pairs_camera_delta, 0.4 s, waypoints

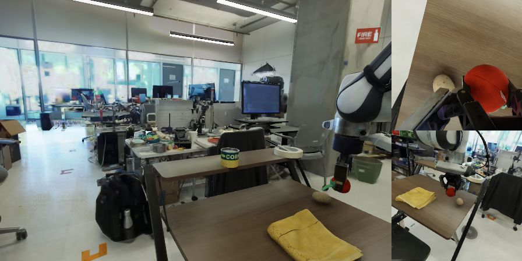R 461 176 644, -2 98 19, -69 13 -72, 42. Camera 379, 3 -98 -18

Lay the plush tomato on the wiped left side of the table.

position x=-171 y=+7 z=-60 rotation rx=-1.7 ry=+11.7 rz=+2.1 grip=-41
